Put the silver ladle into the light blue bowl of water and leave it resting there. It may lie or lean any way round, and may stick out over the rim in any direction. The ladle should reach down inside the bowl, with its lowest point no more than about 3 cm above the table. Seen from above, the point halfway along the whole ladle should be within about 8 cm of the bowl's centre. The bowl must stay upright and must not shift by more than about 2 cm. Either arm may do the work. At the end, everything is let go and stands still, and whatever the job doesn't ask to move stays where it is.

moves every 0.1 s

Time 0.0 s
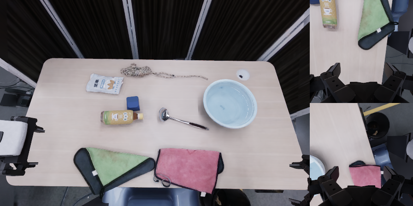C568 R602630235500600500468500405085e563545123 L417626261500600502503502400085e421545140

R496500505500500500460
R491500510500500500460
R478502524500500500460
R466503537500500500467
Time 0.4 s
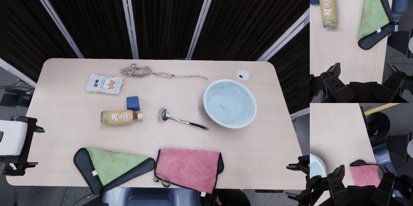C568 R601630236500600500468500405064e563544124 L417626261500600502503502400085e421545140

R453508551500499500476
R446512560499499501486
R443517564499499501495
R444521566
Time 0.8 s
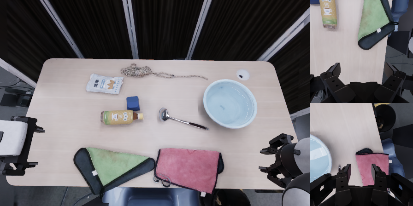C568 R585632252501600501470502405040e566539137 L417626261500600502503502400085e421545140

R445526566
R445529566
R446534565
R446537564498500502500
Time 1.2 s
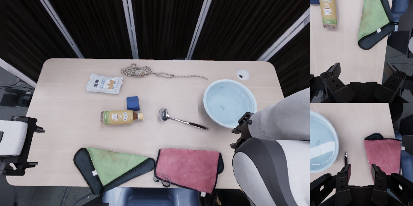C568 R569639269501600501471501404040e569536156 L417626261500600502503502400085e421545140

R449543562
R451547561
R456553558499499500500
R458558555
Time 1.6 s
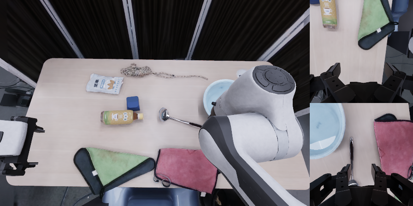C568 R555651284499600500472500404040e571538177 L417626261500600502503502400085e421545140

R465558547
R470558540
R478551531
R483544524
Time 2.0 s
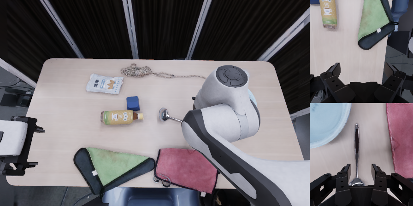C568 R547667294499600499472499404040e573544195 L417626261500600502503502400085e421545140

R489532518
R493522513
R497512510
R499506508
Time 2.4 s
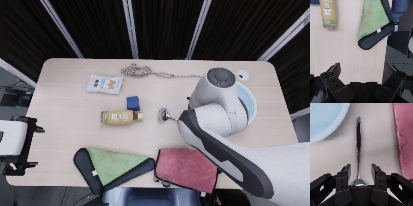C568 R544674297498600498472498404040e573548201 L417626261500600502503502400085e421545140

R499503506
R500503505
R500504504
R500504503
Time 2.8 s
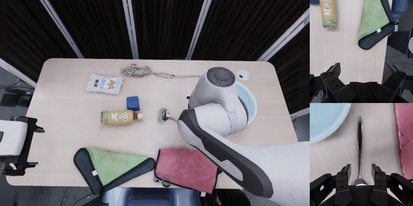C568 R544674297499600499472499404040e573548201 L417626261500600502503502400085e421545140

R499504503
R499503502
R500502502
hold
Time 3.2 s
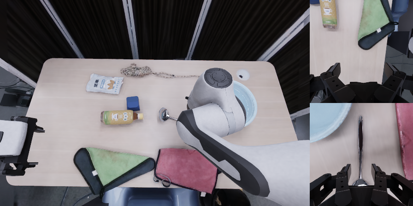C568 R544675298500600500472500404040e573548202 L417626261500600502503502400085e421545140

hold
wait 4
R502508499
R505515499
R507530498
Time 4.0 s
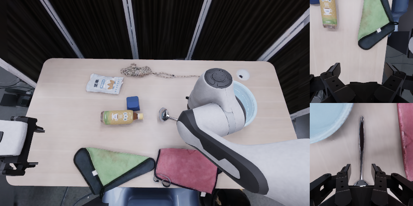C568 R545676299500600500472500404040e573549204 L417626261500600502503502400085e421545140

R507542498
R506541496
R504542495
R502537496500501500500
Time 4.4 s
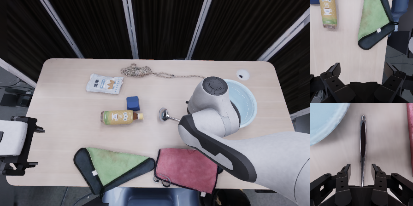C568 R547688298500600499472499404040e574554209 L417626261500600502503502400085e421545140

R501531497
R500524497
R500519498
R501515498
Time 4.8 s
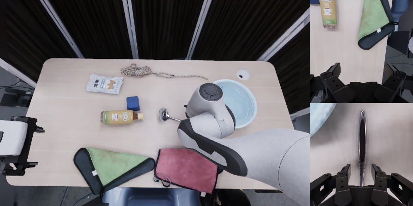C568 R547696298500600499472499404040e573557214 L417626261500600502503502400085e421545140

R501513499
R501511499
R501511500
R501508500
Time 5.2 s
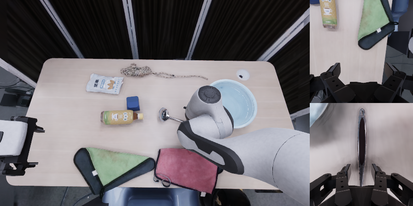C568 R547700298500600499472499404040e573559215 L417626261500600502503502400085e421545140

R500508500
R500509501
R500507501
R500505501
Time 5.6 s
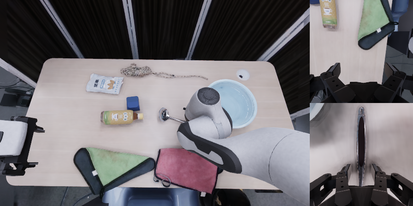C568 R547702297500600499472499404040e573560216 L417626261500600502503502400085e421545140

R501503502
R501501502
hold
hold
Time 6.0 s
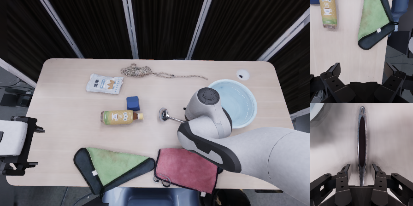C568 R547702298500600500471500404040e573560217 L417626261500600502503502400085e421545140

hold
hold
hold
R500500500500500500460
R500500500500500500460
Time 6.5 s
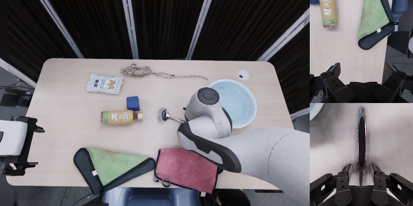C568 R547702298500600500472500404038e573560217 L417626261500600502503502400085e421545140

R500499499500501501463
R501499499500501501472
R502500500500501501481
R502500499500501501485
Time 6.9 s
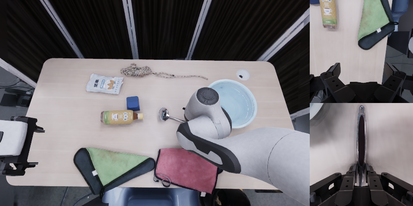C568 R547702298500600500471500404015e573560216 L417626261500600502503502400085e421545140

R502500499500500501485
R502500499500500501485
R501500498
R501500498
R501500498
R500500497
R498494496
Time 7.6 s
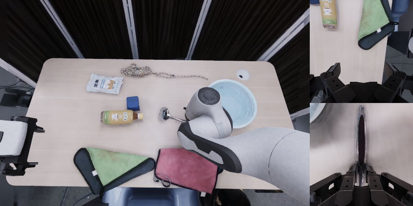C568 R547702298500600500471500404015e573560216 L417626261500600502503502400085e421545140

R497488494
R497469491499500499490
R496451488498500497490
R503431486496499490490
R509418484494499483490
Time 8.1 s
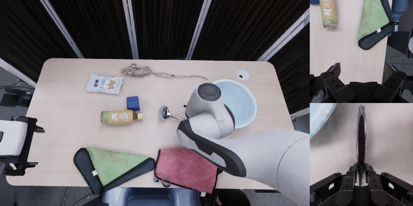C568 R547693297503600499471500404012e572556212 L417626261500600502503502400085e421545140

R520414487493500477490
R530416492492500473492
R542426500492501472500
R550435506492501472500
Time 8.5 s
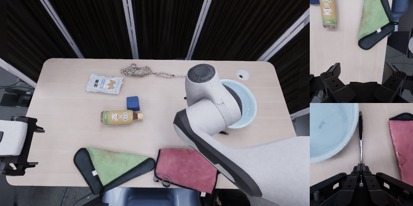C568 R554672295523597492472499404002e570549203 L417626261500600502503502400085e421545140

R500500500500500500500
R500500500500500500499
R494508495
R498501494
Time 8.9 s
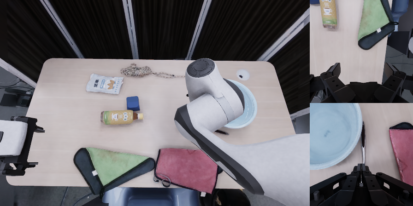C568 R558669296529595490472499404002e569549203 L417626261500600502503502400085e421545140

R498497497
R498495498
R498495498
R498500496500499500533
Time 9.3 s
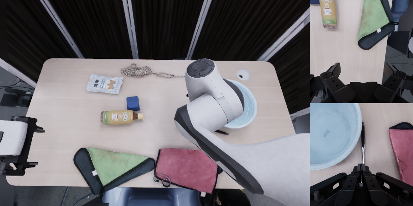C568 R558669296529595490472499404003e569549203 L417626261500600502503502400085e421545140

R498505494500499500533
R499520491500499499531
R500533488500499497522
R501530490500499497513
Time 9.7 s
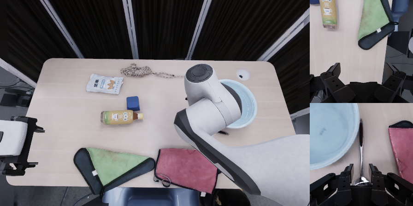C568 R558673295528595490473498404031e569549203 L417626261500600502503502400085e421545140

R503536493500499496505
R504540497501499496500
R505535499501499496500
R505535500501499496500
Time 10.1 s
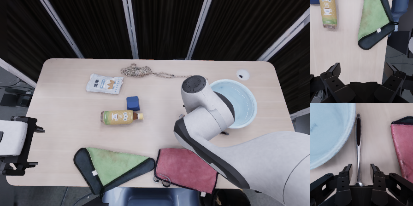C568 R558685292530595489474497403035e569553208 L417626261500600502503502400085e421545140

R505532501502500497500
R505528502502500497500
R504523502502500497500
R504519501502500497500
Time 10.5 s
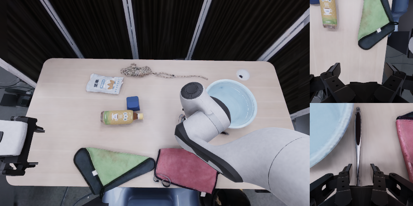C568 R559693291530595489474498403035e568556212 L417626261500600502503502400085e421545140

R504515502502500497500
R504512502
R504511502
R504510502
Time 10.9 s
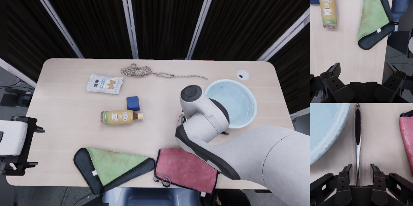C568 R560697291531595490474498403035e568558214 L417626261500600502503502400085e421545140

R503508502
R503508502
R504509502
R504507502
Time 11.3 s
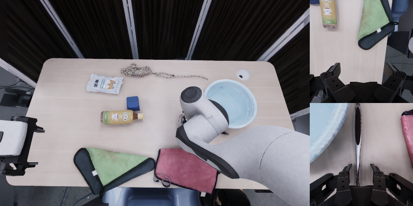C568 R560699291531595490474498403035e568559215 L417626261500600502503502400085e421545140

R503505502
R502503502
R501501503
R501501502
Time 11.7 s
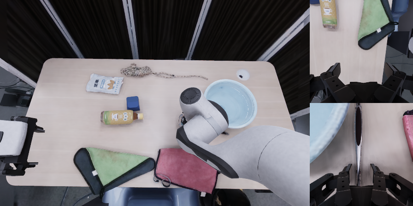C568 R561700291532594490474499403035e568559216 L417626261500600502503502400085e421545140

hold
hold
hold
hold
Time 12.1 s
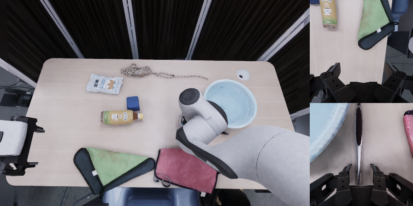C568 R561700292533594491474500403035e567560216 L417626261500600502503502400085e421545140

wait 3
R500502502
R501505503
R501505504
R501504504500500500494
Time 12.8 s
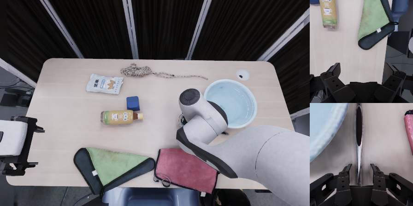C568 R561701291533594491474500403035e567560216 L417626261500600502503502400085e421545140

R500503504500500500494
R500502504500500500495
R501500502e502501501
R501500502
R501500502
R501500502
R501500502
R501500502
R501500502
R501500502500500501493
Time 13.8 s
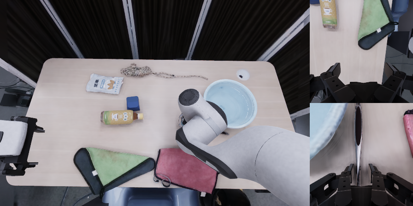C568 R561701291533594491474500403028e567560216 L417626261500600502503502400085e421545140

R501500502500500501493
R501499502500500501495
R502500501
hold
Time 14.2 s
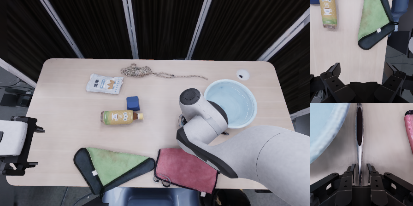C568 R562701292533594491474500404022e568560216 L417626261500600502503502400085e421545140

hold
R498500499
R498500499
R498500499
R498500499
R498500499499499500478
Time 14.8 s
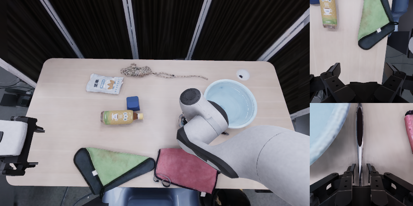C568 R562701292533594491474500404021e568560216 L417626261500600502503502400085e421545140

R498500499499499500478
R498500499499500500481
R499500499499500500489
R499500499499500500489
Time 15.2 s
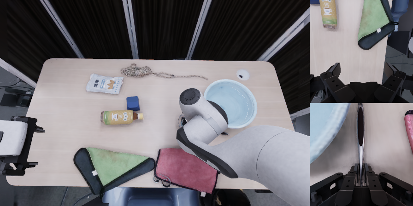C568 R561701292533594491474500403011e568560216 L417626261500600502503502400085e421545140

R499500499499500500489
hold
hold
hold
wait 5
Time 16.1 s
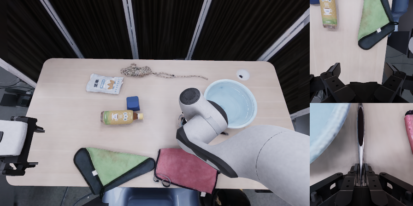C568 R561701292533594491474500403011e568560216 L417626261500600502503502400085e421545140

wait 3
R500496497
R500492496
R499479491
R498467486
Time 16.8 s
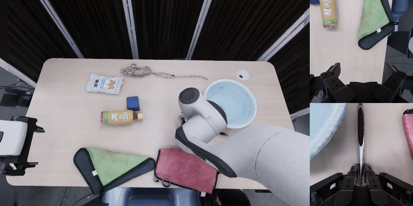C568 R560700291532594490474498404011e567559215 L417626261500600502503502400085e421545140

R501447482
R506431478
R517421481500499493490
R527418485499499488490
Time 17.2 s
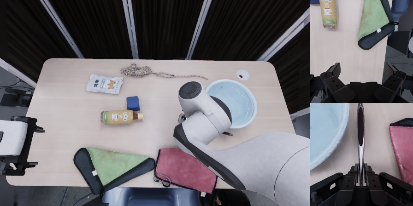C568 R561685288535593488474497404011e568553208 L417626261500600502503502400085e421545140

R537425497498499484490
R544434509497499480490
R547449521497499480490
R548462529497499480490
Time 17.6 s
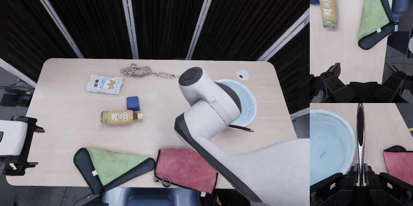C568 R571666289549585483473497404011e568549202 L417626261500600502503502400085e421545140

R545473532498499482490
R545482535498498482490
R544487538497498481490
R543489538497498481490
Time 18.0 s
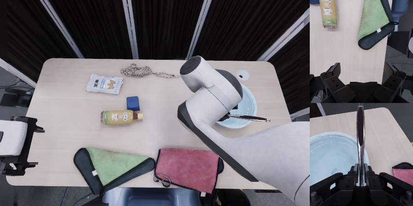C568 R581661295560577481473497404011e567552207 L417626261500600502503502400085e421545140

R543492540497499482490
R542494541498499484490
R541495539499499485490
R533494532499499488490
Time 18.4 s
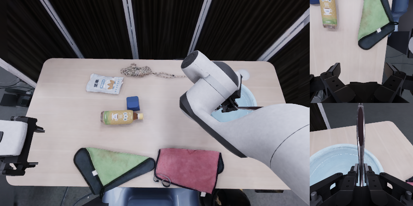C568 R593662305571567478473497404011e566561216 L417626261500600502503502400085e421545140

R529496528500498490490
R524496524501498492490
R523495522501498493490
R521495519501498494490
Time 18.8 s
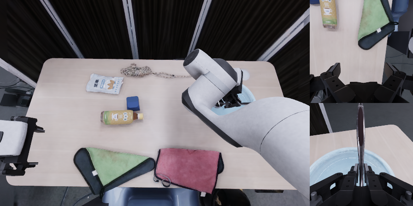C568 R598664310573564477473497404011e566565221 L417626261500600502503502400085e421545140

R520494517501498495490
R519493516501498495490
R517492513501499495490
R516493512502499496490
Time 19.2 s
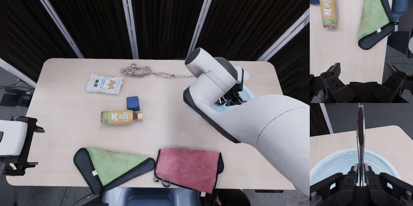C568 R600665312574563477473497404011e566568223 L417626261500600502503502400085e421545140

R517494511502499496490
R517496511502498496490
R517496511501498496490
R516495511501498496490
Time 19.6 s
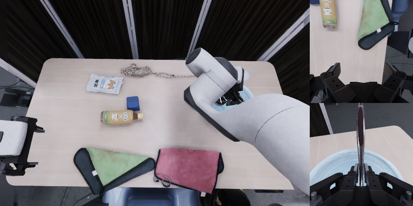C568 R601665313574563476472497404011e566569224 L417626261500600502503502400085e421545140

R514493510502498497490
R513492509502498497490
R513491509502498497490
R513491508502498497490
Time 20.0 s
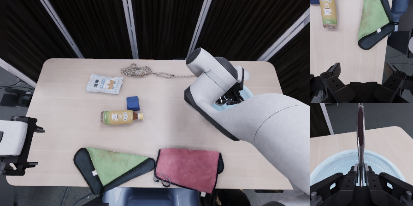C568 R602666314575562477473497404011e566570224 L417626261500600502503502400085e421545140

R511492507502498497490
R508495504
R503498502
hold
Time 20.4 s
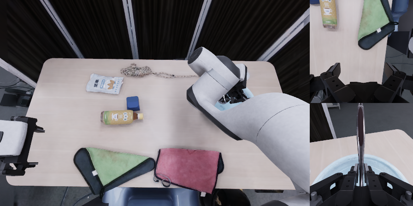C568 R605664315577560478474499404011e567570224 L417626261500600502503502400085e421545140

hold
hold
hold
hold
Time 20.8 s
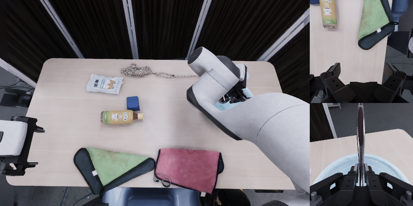C568 R605664316577560479474499403011e567570224 L417626261500600502503502400085e421545140

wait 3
R500508498
R500516498
R500530498
R500541499
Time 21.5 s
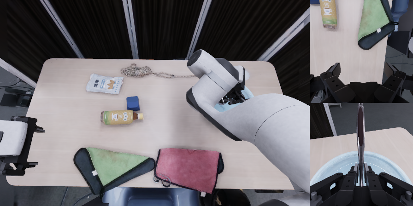C568 R604668315576561479475498403011e567570225 L417626261500600502503502400085e421545140

R501538500
R502538501
R503534502
R503530503
